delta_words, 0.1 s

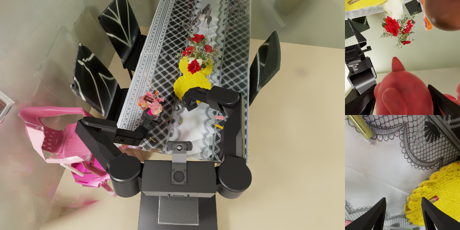R 89 1199 705, 4 97 24, -45 -19 87, 46. L -119 1083 616, 49 -6 87, -83 -36 44, 66. Camera 1281, -2 88 47, 100 2 0

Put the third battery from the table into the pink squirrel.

R left 31 up 5 near 39 tipnear 7 ccw 15 open 1 L right 0 close 41
